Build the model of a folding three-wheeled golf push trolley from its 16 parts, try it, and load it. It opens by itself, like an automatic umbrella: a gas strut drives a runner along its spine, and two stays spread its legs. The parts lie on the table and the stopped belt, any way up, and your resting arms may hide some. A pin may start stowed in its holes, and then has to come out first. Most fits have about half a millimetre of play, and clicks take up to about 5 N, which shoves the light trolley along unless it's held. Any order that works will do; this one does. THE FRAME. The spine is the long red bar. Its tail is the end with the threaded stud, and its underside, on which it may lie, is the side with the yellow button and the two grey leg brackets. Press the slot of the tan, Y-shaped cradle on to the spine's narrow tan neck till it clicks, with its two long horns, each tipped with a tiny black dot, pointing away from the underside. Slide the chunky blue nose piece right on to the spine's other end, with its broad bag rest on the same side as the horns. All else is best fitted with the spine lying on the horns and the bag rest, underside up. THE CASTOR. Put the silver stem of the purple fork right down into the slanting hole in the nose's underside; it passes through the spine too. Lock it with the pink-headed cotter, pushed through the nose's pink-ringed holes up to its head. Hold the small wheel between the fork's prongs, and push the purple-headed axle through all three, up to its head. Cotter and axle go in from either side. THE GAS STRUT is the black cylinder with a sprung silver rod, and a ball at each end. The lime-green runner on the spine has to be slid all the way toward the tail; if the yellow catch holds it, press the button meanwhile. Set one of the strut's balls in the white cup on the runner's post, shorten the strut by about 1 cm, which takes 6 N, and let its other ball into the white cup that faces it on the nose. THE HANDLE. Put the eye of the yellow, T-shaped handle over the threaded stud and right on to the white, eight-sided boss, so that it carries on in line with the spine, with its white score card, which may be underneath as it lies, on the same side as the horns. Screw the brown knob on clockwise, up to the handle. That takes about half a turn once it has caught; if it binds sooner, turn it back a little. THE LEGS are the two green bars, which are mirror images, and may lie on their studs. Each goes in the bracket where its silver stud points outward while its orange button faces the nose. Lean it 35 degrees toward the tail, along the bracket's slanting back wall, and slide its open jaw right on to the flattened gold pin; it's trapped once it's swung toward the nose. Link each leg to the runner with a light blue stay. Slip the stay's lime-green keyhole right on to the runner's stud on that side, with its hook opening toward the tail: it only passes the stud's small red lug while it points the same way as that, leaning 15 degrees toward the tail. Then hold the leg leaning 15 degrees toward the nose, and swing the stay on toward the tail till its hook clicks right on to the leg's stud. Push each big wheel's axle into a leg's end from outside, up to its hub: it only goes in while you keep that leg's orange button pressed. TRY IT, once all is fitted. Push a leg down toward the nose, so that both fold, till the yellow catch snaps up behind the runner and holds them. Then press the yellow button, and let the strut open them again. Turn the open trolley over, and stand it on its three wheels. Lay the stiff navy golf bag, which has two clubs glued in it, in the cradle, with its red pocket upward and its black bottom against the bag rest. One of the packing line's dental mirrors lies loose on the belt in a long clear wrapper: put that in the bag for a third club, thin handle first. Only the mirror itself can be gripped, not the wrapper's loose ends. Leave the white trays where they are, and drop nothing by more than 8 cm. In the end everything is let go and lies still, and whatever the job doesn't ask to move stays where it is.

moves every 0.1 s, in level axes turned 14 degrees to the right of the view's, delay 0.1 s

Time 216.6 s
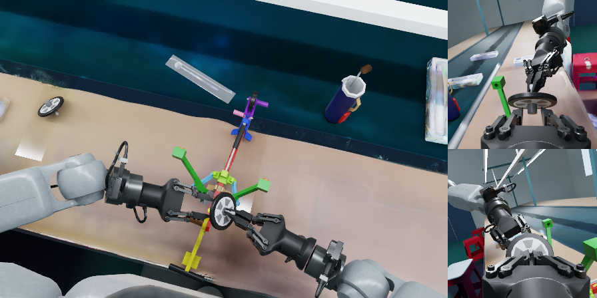C559 R501644284404512526528528592008e638576237 L500651285592538509503516401031e362589228

L505503500
L503502501500500500477
L501502501500500500477
L500502500500500500485
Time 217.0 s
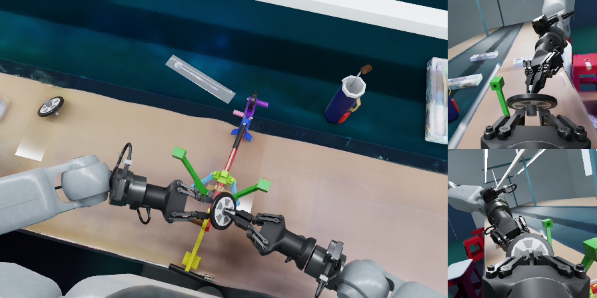C559 R501644284404512526528528592008e638576237 L501652285592538509503516401020e363591228

L500501500500500501493
L500501500500500501493
L500501500500500500493
hold
